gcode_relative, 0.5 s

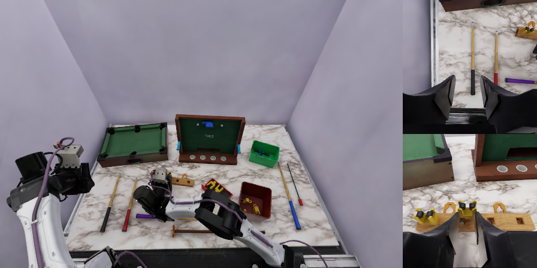R 360 144 52, 98 -17 -12, -16 -99 5, 27. L 241 410 223, 70 2 -71, 3 -100 0, 41. Camera -96 -5 840, 68 -2 -73, -2 -100 1

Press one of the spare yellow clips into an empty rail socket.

T1 G91 G1 X0.0 Y0.1 Z-0.1 A0.1 B-0.2 C-0.1 S0.0
T2 G91 G1 X0.0 Y0.0 Z0.0 A0.0 B0.0 C0.0 S41.8
